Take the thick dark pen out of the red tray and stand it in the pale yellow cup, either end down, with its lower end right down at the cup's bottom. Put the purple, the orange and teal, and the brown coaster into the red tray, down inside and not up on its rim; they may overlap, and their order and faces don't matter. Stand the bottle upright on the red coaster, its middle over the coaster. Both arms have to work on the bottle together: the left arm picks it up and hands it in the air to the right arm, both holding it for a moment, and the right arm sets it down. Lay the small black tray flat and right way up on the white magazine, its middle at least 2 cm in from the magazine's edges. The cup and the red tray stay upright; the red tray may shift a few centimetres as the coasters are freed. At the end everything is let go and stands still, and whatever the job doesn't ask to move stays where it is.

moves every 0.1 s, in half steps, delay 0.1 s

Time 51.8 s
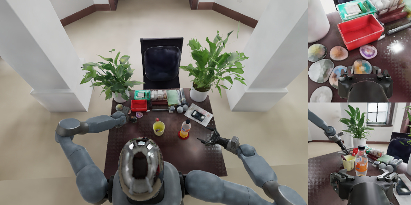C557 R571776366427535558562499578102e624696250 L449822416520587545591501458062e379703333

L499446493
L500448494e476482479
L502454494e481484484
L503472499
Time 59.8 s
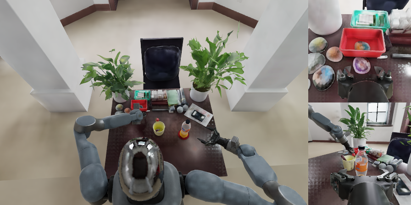C557 R571776366427535558562499578102e624696250 L461822426498586551600501504077e396714343

L499514508e507518499
L504508502
L506502500498500499468
L506500500498500499468
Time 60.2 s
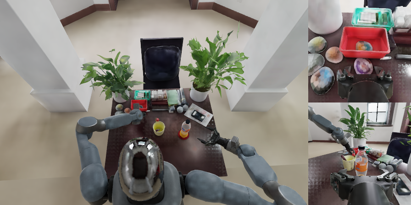C557 R571776366427535558562499578102e624696250 L460824428497586551600501504074e397716343

L505502498498500499476
L505502493498502499485
L504502495498502499485
L504502495498502499485
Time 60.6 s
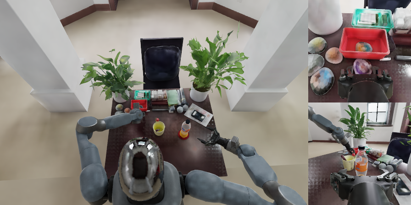C557 R571776366427535558562499578102e624696250 L460824429497586551600501504061e397716343

L503494482
L502488468
L504462469
L505438476
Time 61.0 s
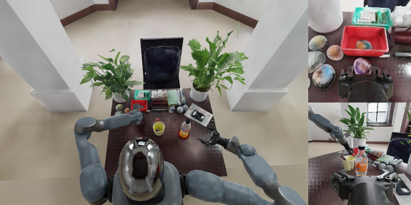C557 R571776366427535558562499578102e624696250 L460822425497587550600501504061e395715342

L508432486
L508442486e479488489
L505468489e486502492
L504490495
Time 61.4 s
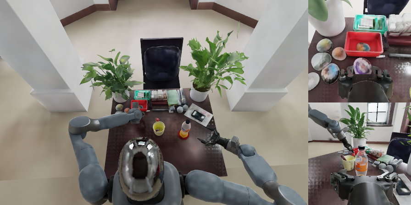C557 R571776366427535558562499578102e624696250 L460811422497586550600501504061e391711340

L503502497
hold
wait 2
L500482504504500502490
L500464511506500500490
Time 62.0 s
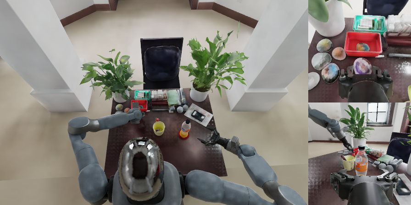C557 R571776366427535558562499578102e624696250 L460810421497586550600501504061e390711340

L503448540506502500490
L498444564
L498468579501502498490
L495494580496502498490e533512515
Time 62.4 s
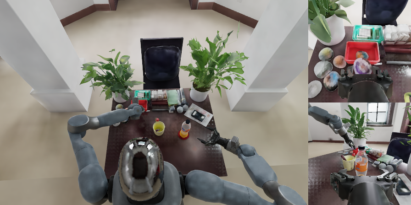C557 R571776366427535558562499578102e624696250 L461802429498585552600501502061e392708341

L490508572493500501490e540518518
L494532556489498500490
L495552539487498499490
L491556527487498499490
